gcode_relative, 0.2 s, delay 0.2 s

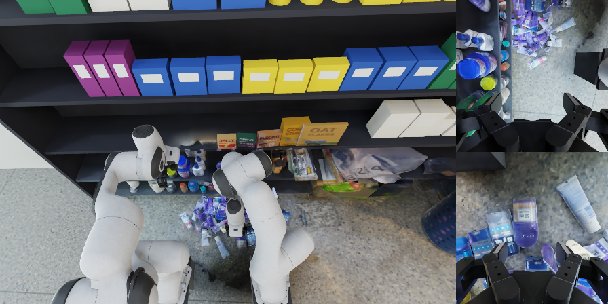R 215 -95 -121, -7 -9 -99, 4 99 -10, 68. L 334 231 319, 2 -2 -100, -100 -3 -2, 85. Camera -165 -40 1250, 56 0 -83, -1 -100 0

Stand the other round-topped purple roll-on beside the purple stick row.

T1 G91 G1 X-3.9 Y-3.0 Z-7.5 A-1.5 B1.7 C0.0 S67.9
